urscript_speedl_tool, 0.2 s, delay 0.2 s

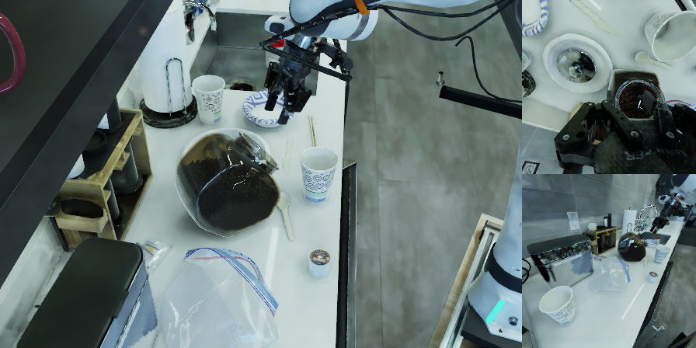R 34 713 1021, -32 93 -18, 48 0 -88, 56. Camera 915, 0 66 75, 100 0 0

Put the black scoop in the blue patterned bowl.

speedl(in_tool([-0.013, 0.023, 0.030, 0.00, -0.22, 0.04]), a=5)
rq_move(92)
